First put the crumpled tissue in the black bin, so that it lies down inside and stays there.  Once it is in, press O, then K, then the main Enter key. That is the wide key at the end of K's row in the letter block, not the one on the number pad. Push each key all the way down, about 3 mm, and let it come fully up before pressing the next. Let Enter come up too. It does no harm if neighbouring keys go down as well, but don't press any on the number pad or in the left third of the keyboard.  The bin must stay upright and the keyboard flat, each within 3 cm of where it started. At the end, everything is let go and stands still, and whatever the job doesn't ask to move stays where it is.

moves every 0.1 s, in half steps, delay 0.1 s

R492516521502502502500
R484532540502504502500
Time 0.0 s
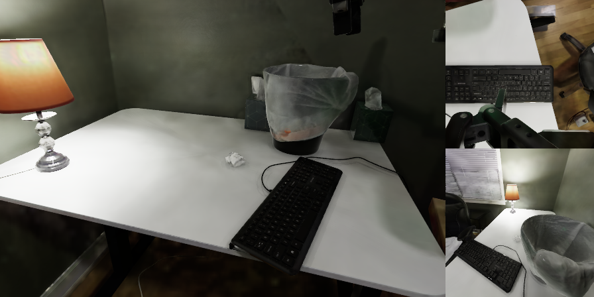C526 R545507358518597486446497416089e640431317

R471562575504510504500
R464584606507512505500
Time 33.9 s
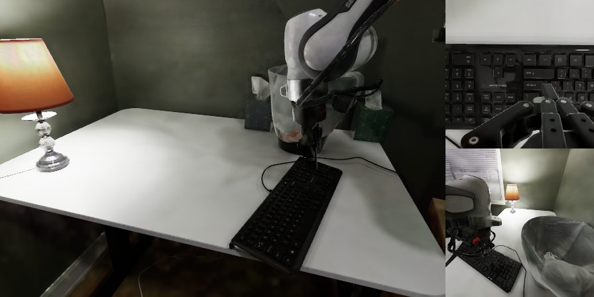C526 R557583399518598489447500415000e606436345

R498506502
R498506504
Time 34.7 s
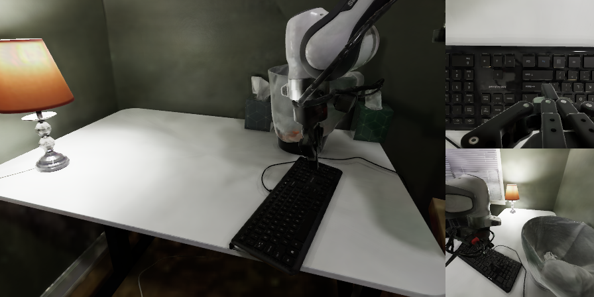C526 R557583398518598489447500415000e606436345

R496504504
R495502507
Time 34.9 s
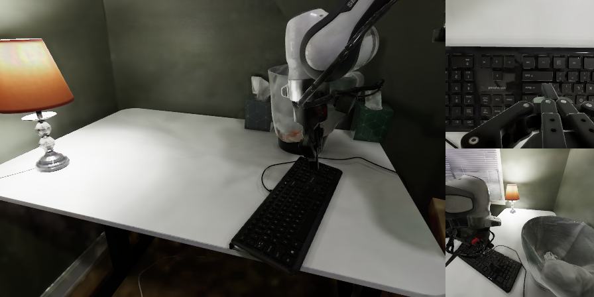C526 R557583398518598489447500415000e606436345

R495500507
R495500507
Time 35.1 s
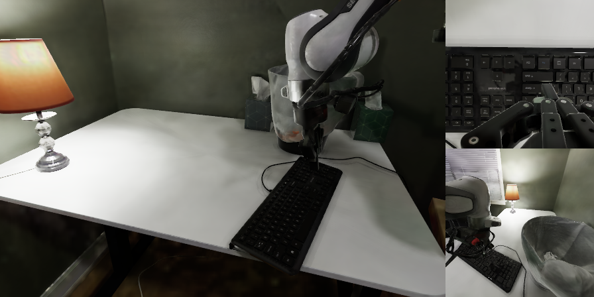C526 R557583398518598489447500415000e605436346

R496500504
hold
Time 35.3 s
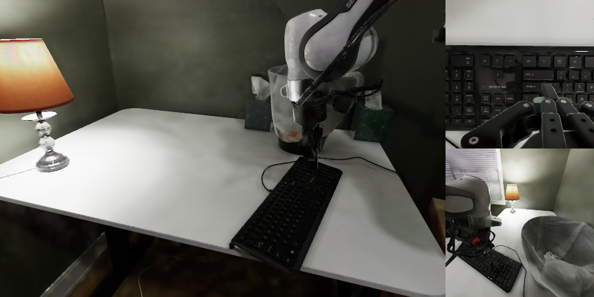C526 R557583399518598489447500415000e605436346

hold
R498500500500500500540
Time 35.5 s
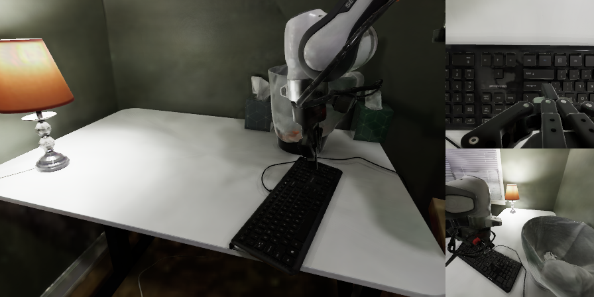C526 R557583399518598489447500415001e605436346

R498500500500500500540
R500500500500500500540
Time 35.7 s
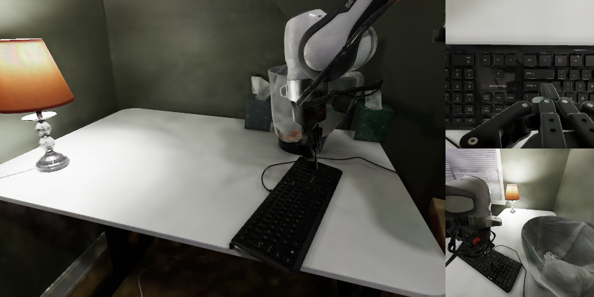C526 R557583399518598489447500415011e605436346

R500500498500500500540
R500500498500500500540
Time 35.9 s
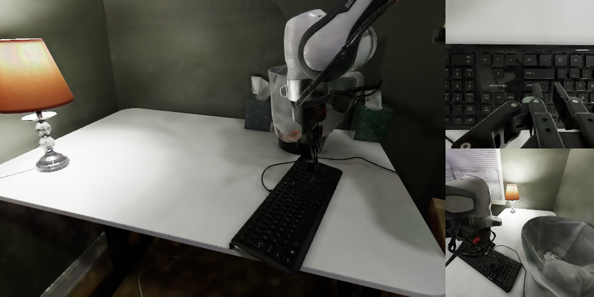C526 R556583399518598489447500415028e605436346

R500500498500500500540
R500500498500500500540
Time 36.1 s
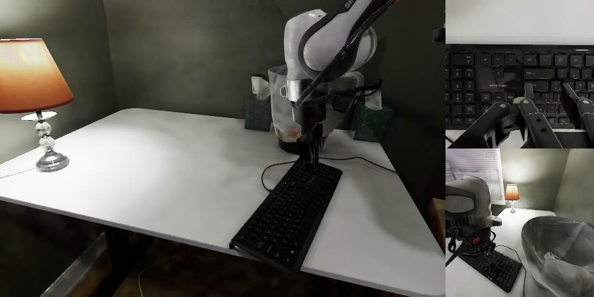C526 R556583399518598489447500415049e605436346

R500500498500500500540
R500500498500500500535
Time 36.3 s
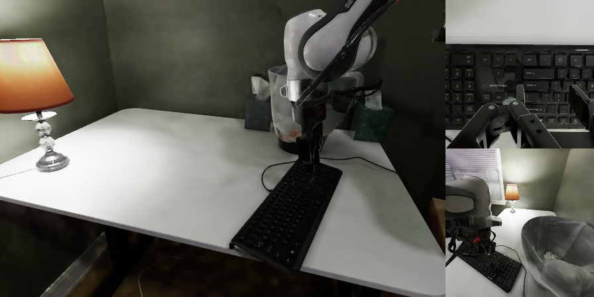C526 R556583399518598489447500415062e605436346

R500500500500500500527
R500500500500500500518
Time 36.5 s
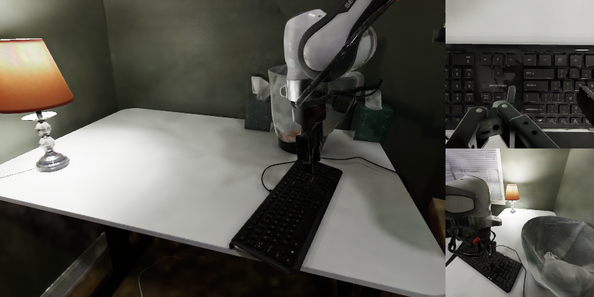C526 R556583399518598489447500415079e605436346

R500500500500500500510
hold
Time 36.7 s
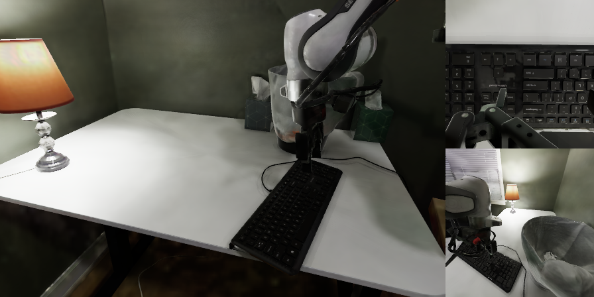C526 R556583399518598489447500415089e605436346

hold
hold
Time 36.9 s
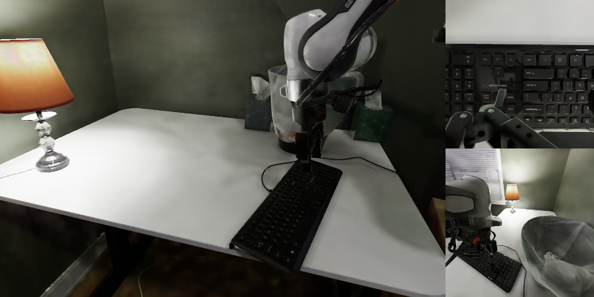C526 R556583399518598489447500415089e605436346

hold
hold
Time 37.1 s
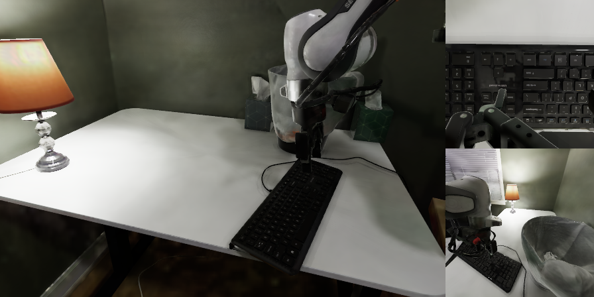C526 R556583399518598489447500415089e605436346

hold
hold
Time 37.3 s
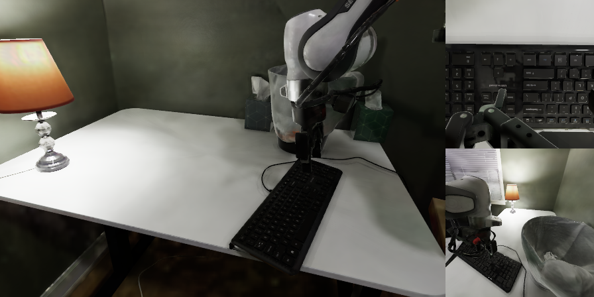C526 R556583399518598489447500415089e605436346

hold
hold
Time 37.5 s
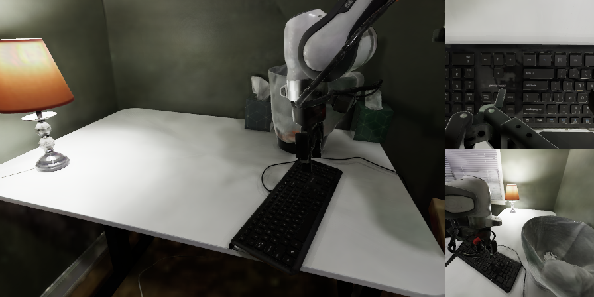C526 R556583399518598489447500415089e605436346

hold
hold
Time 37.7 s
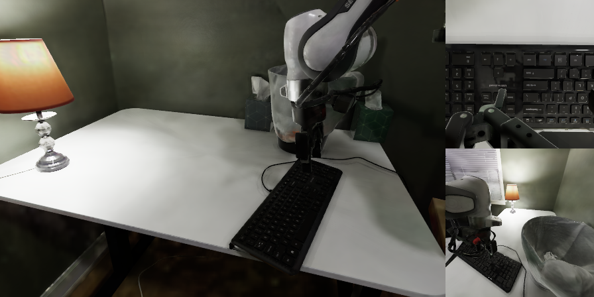C526 R556583399518598489447500415089e605436346

hold
hold
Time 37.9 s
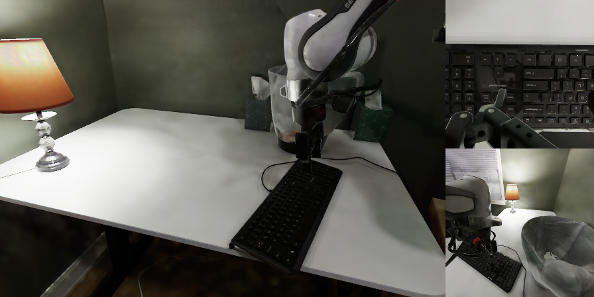C526 R556583399518598489447500415089e605436346

done
